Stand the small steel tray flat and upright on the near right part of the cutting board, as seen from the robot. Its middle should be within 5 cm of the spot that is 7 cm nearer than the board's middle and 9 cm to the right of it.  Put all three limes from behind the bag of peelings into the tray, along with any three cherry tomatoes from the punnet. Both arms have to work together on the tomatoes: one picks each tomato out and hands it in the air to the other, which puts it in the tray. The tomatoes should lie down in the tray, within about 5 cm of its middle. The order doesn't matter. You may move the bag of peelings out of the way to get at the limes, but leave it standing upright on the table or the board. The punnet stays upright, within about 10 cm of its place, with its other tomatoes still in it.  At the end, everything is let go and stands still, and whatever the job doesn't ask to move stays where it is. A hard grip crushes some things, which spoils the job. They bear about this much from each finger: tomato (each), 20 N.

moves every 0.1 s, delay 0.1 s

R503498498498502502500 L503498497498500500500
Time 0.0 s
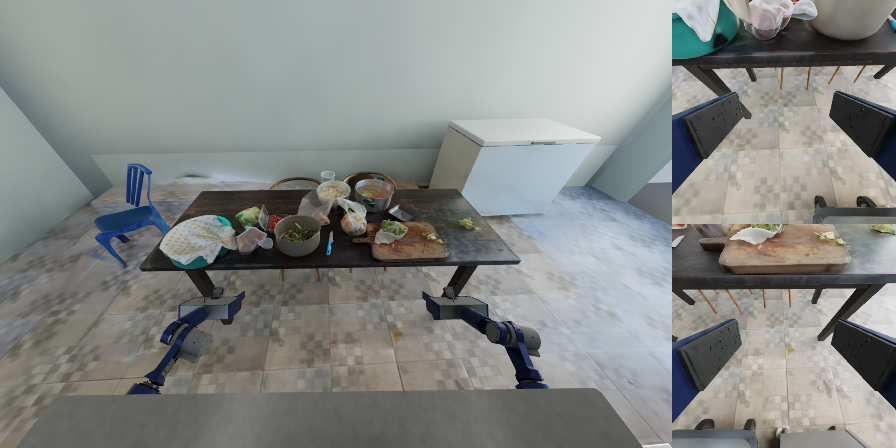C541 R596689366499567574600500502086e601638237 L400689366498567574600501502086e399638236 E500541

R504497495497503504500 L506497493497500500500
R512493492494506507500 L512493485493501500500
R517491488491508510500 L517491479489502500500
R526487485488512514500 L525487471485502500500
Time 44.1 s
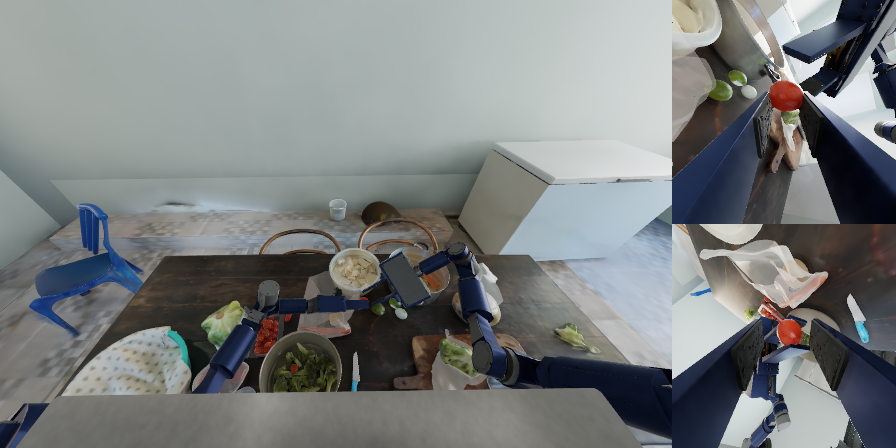C540 R527665350422562489551552431040e580619288 L526668345595527518532414460025e441624265 E500541

R496505499
R494507499
R493507498
R493507498
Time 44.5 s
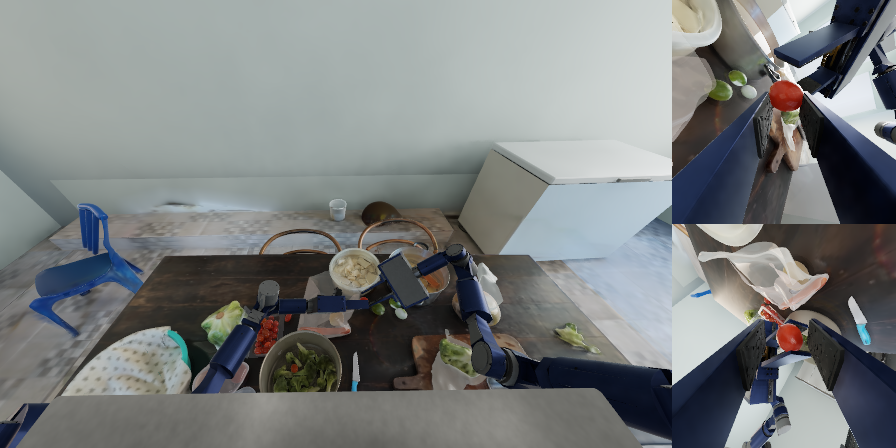C540 R526667350423562489551552431038e580619287 L526668345595527518532414460025e441624265 E500541

R495505498
R497503499
R498502499500500500495
R499501500500500500495
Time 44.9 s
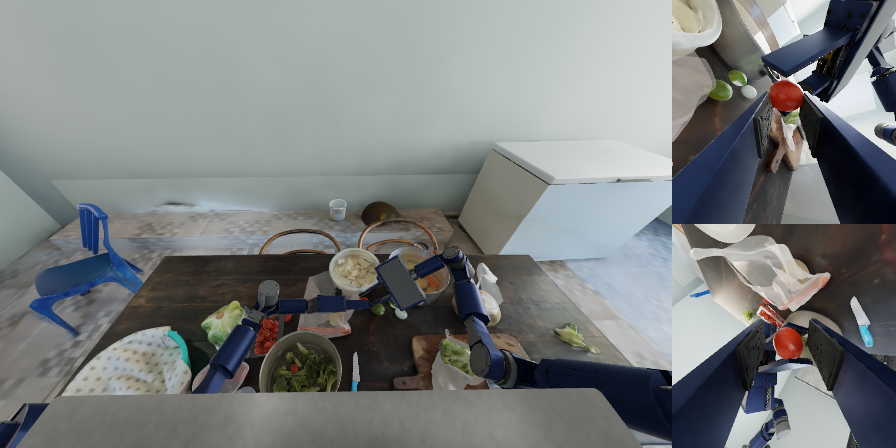C540 R524668349423562489551552431037e579619287 L526668345595527518532414460025e441624265 E500541

R500500500500500500492
R500500500500500500492
R500500500500500500492
R500499500500500500492
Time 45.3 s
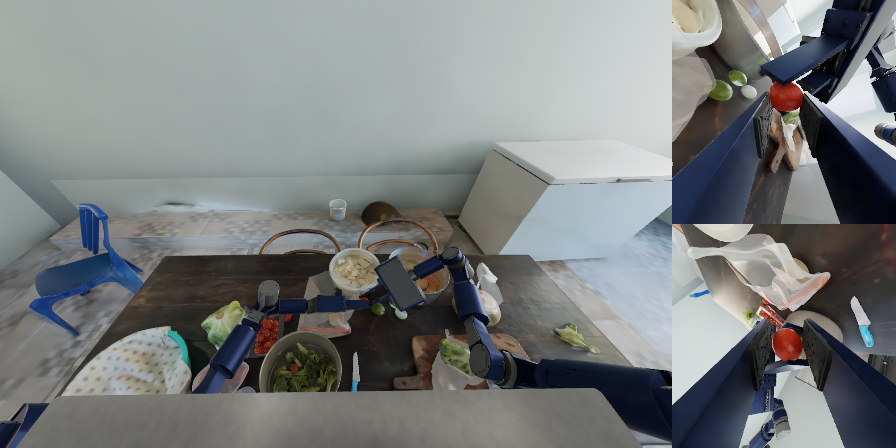C540 R524669349423562489551551431027e579619287 L525668345595527518532414460025e441624265 E500541

R500500500500500500494
hold
hold
hold
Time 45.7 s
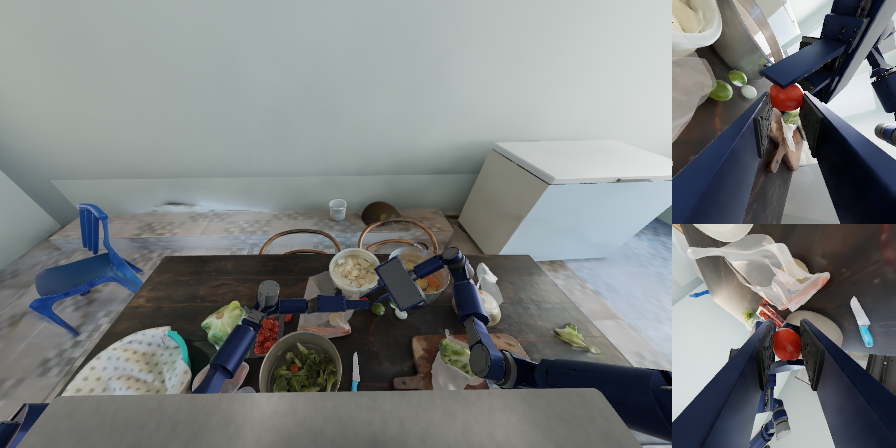C540 R524669349423562489551551431022e579619287 L525668345595527518532414460025e441624265 E500541

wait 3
R504497500 L499500500500500500517
R507495500 L498499500500500500517
R519494495499502497500 L486497498500500501506
R531493490498504495500 L474496497499499502500
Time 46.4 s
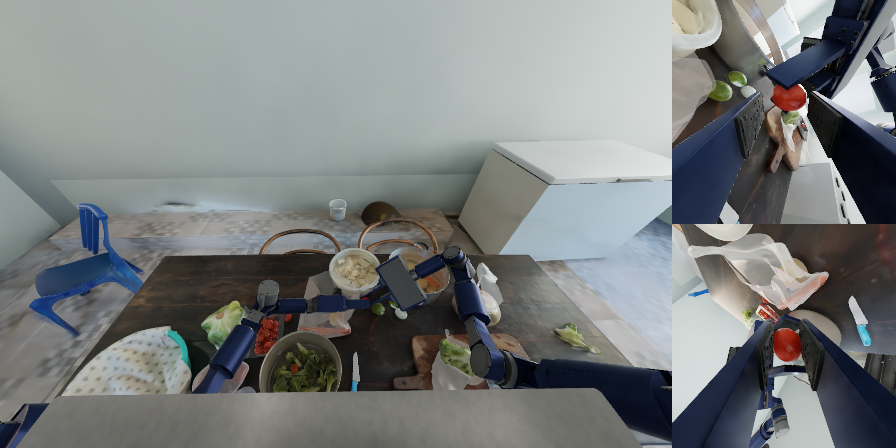C540 R526667348423563489552551431022e580620286 L525667345595526518531414459042e441624263 E500541

R544498480497507492500 L457498497496496509500
R553502472497510489500 L444500497493494515500
R557507466496511486500 L436506499489490523500
R557510463496512485500 L432510502486487528500
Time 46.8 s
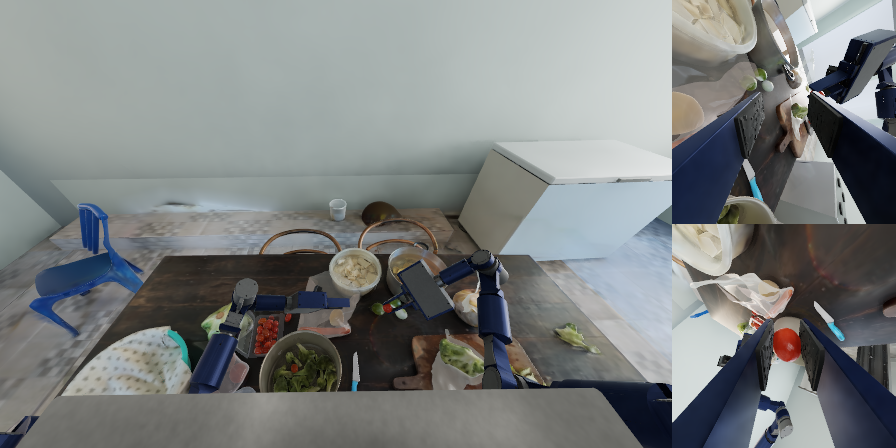C540 R545667340431573495549541423022e585627276 L505666344587543522548418470042e439628257 E500541

R557511462496513485500 L431511504486487531500
R558511462496513486500 L431511505486486532500
R558510462496512486500 L432510505486486532500
R558510462495512485500 L433511503485486532500e495491530
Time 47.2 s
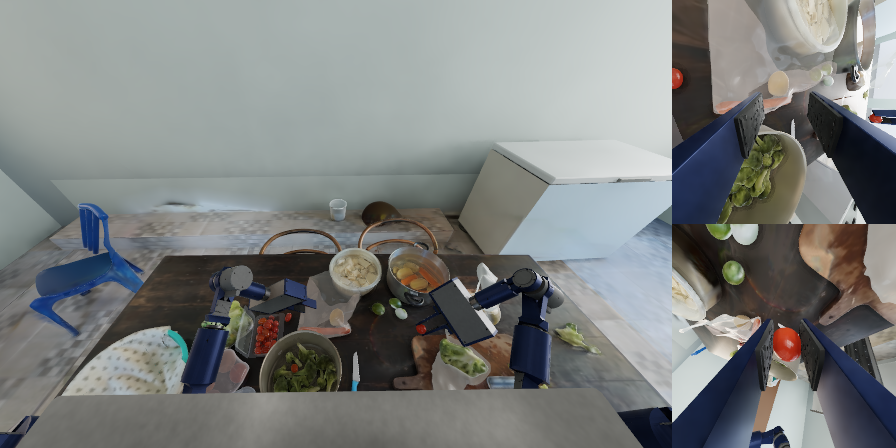C540 R570671325448585502541527413022e591634262 L475672345554581522583445501042e440627259 E500541

R558510462495513485500 L440513499485486533500
R558510463496513485500 L445516496485486533500
R558510463496512485500 L454519491485486532495
R559510463495512486500 L460521487485486532495
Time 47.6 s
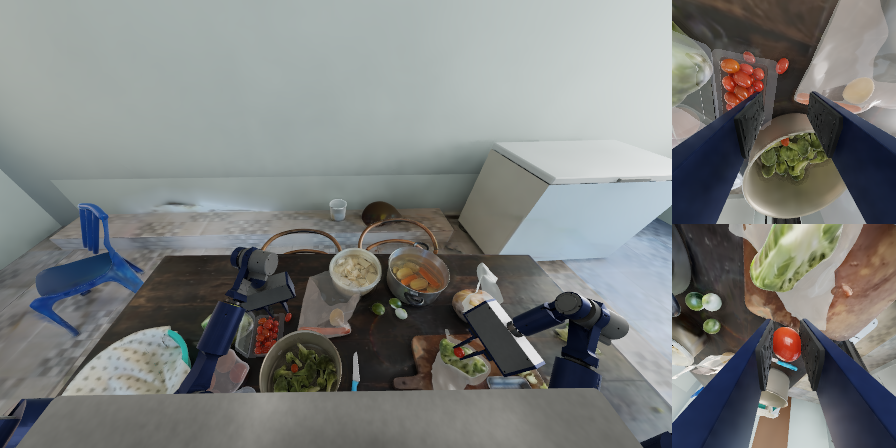C540 R595675310469595505528514405022e599636248 L451679343506600505595493529040e439622270 E500541

R559510464495513486500 L470525489488490525492
R559510464496513485500 L477528493491492519492
R556512466496511487500 L486527496495495511493
R553514469496510489500 L494524499498499505495
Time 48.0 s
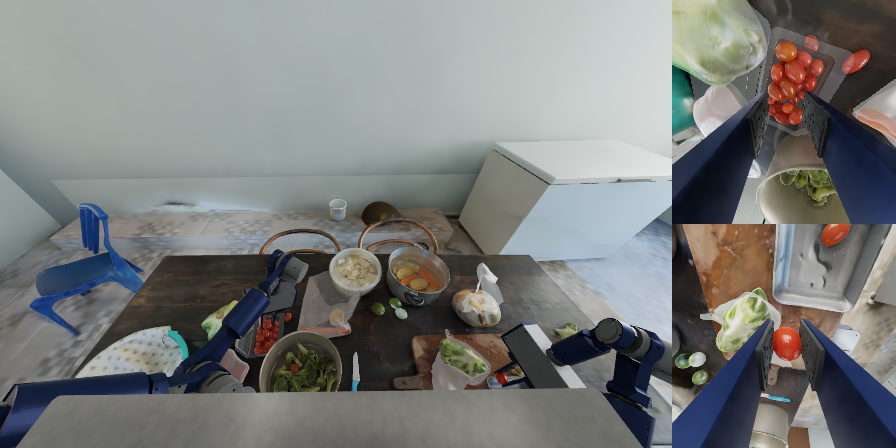C540 R620679295490599503512504401022e605637236 L440690338474596487587529540030e440616279 E500541

R541513477498507492500 L498516500
R530512483499504495500 L499508500
R517509490 L500503500
R507505496
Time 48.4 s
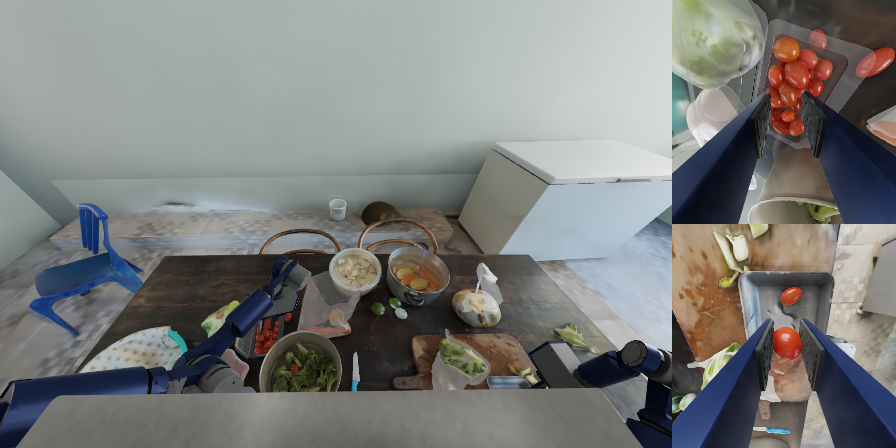C540 R636685286501600500502500400022e608636228 L439696338471595486585533540027e439615281 E500541

R502502499
hold
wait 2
R500505500
R500511501
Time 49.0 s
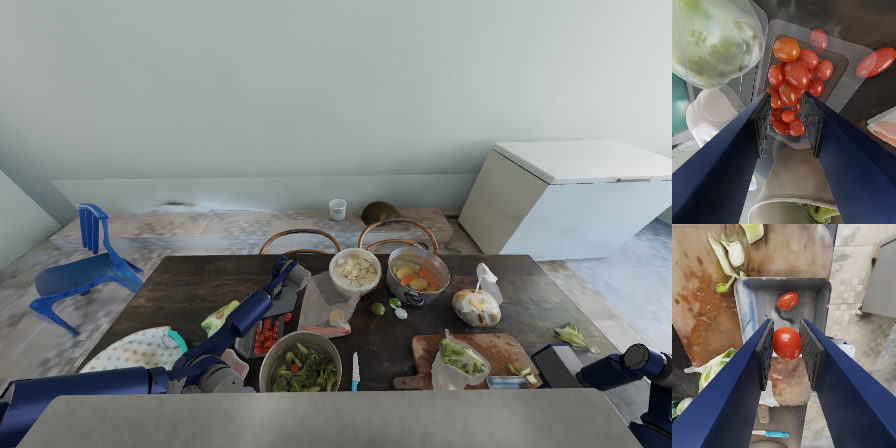C540 R637686286501600501502501400022e608636227 L439696338471595486585533541027e439615281 E500541

R500522501 L499504500501499501500
R499531500 L499507499
R499533499 L498512498502499503500
R499531500 L497516498503499504500
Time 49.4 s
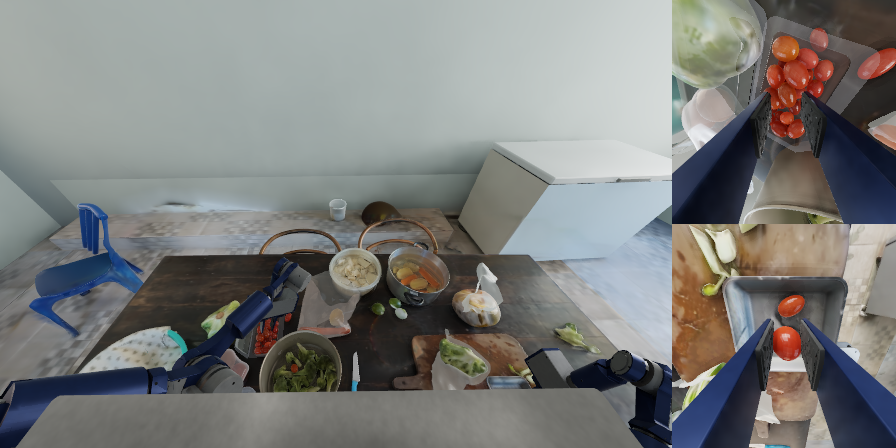C540 R638695287501600501502501400022e606636225 L439698338470594487584533542027e439615281 E500541

R499522500 L497517498502499503500
R499513500 L497517498501499503500
R500506500 L497512499
R500503500 L497508500
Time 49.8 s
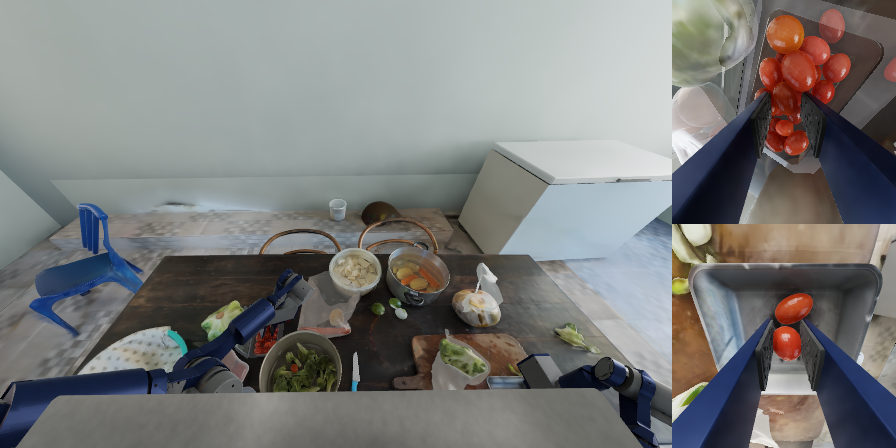C540 R637704287501600501502501400022e604636224 L437706336465593488582536545027e439615281 E500541

R500497500500499500511 L498505500
R500491500500499500511 L499503500
R499477501 L499501500500500500495
R497465502500500501500 L500500500500500500495
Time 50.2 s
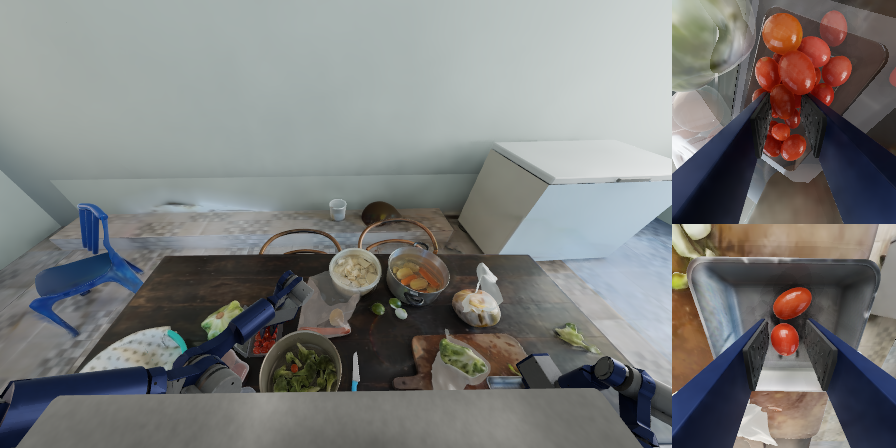C540 R637701286500600500504500400033e604636224 L437706337465593489582536545026e439615282 E500541

R487458508502499504500 L500500500500500500492
R477456514503499507500 L500500500500500500492
R462463522504498511514 L501498500500500500495
R452471529506496514514 L502495500
